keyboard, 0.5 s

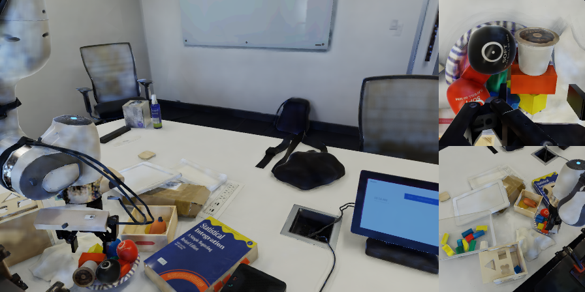R -336 537 538, -12 99 -1, -99 -12 -5, 70. Camera 631, -1 44 90, 100 3 0

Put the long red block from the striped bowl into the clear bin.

> a2 f12 x1
